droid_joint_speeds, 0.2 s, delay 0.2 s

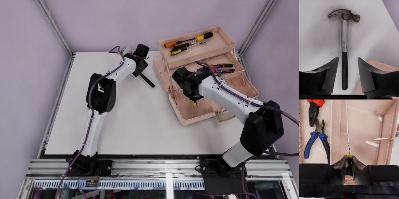R joints 34 94 76 -66 45 105, 319 -203 163, 47 -54 -70, -88 -37 -30, 14. L joints -24 141 121 -37 -24 -66, 558 95 59, 62 18 -76, 62 -71 34, 49. Camera -126 11 858, 51 2 -86, 1 -100 -2

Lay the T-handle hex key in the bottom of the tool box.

[0.00, 0.13, -0.38, 0.52, 0.00, 0.00, 1.00, 0.00, 0.06, 0.00, 0.05, -0.01, 0.00, 0.46]
